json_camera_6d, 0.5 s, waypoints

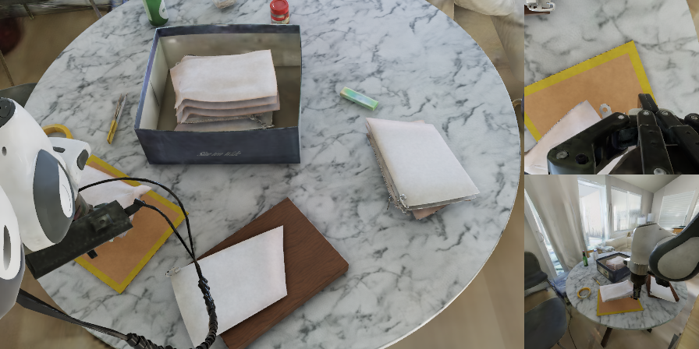R -282 125 884, 8 56 83, -86 47 -23, 1. Camera 869, -9 -55 -83
{"arm": {"position": [-0.282, 0.125, 0.884], "rotation": [0.511, 0.688, -0.515, -0.855, 0.466, -0.227], "gripper": 0.001}}

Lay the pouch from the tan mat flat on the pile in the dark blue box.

{"arm": {"position": [-0.279, 0.094, 0.850], "rotation": [0.524, 0.683, -0.508, -0.848, 0.475, -0.236], "gripper": 0.000}}
